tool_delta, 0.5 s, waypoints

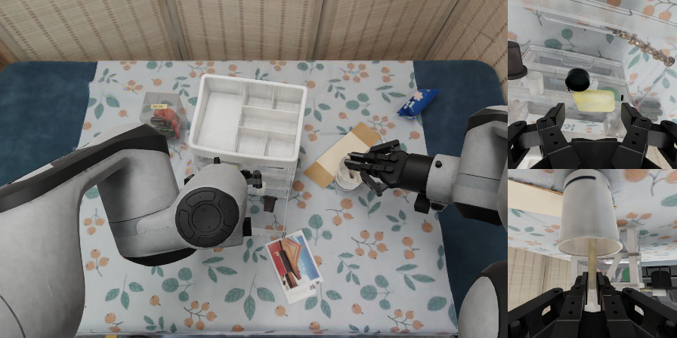R 208 734 326, -80 44 40, -45 0 -89, 10. L -64 686 273, -2 87 50, -100 1 -6, 66. Camera 858, -1 92 39, 100 1 0

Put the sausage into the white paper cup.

R520497504500498500490 L499502519499502501500
